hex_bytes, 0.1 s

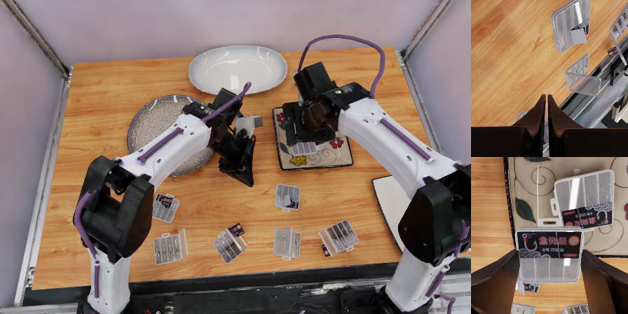R 181 698 358, -5 94 34, 99 1 12, 65. L 41 715 252, 61 77 -17, 72 -63 -29, 0. Camera 795, 0 91 40, 100 0 0

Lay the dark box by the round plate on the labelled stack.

81587181D81F7FB7C76A781883F84D80A7FD7FDFFF
